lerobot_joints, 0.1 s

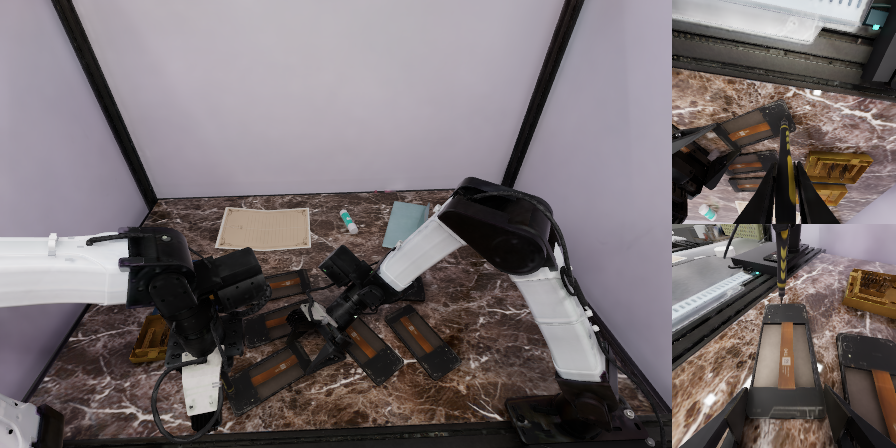R joints 57 127 66 6 -52 -49, 171 41 13, -41 77 -49, 88 47 0, 73. L joints -68 86 63 -65 -3 106, 106 163 112, 6 0 -100, -10 99 -1, 15. Camera -183 1 622, 77 -7 -63, -10 -99 -1
{"right_j1.pos": 56.6, "right_j2.pos": 127.3, "right_j3.pos": 65.8, "right_j4.pos": 6.2, "right_j5.pos": -52.5, "right_j6.pos": -48.8, "right_grip.pos": 77, "left_j1.pos": -67.6, "left_j2.pos": 86.3, "left_j3.pos": 63.0, "left_j4.pos": -65.0, "left_j5.pos": -3.0, "left_j6.pos": 106.1, "left_grip.pos": 16}

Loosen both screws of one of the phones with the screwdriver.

{"right_j1.pos": 56.6, "right_j2.pos": 127.3, "right_j3.pos": 65.8, "right_j4.pos": 6.2, "right_j5.pos": -52.4, "right_j6.pos": -48.8, "right_grip.pos": 66, "left_j1.pos": -68.2, "left_j2.pos": 87.9, "left_j3.pos": 62.9, "left_j4.pos": -64.9, "left_j5.pos": -3.0, "left_j6.pos": 105.7, "left_grip.pos": 0}
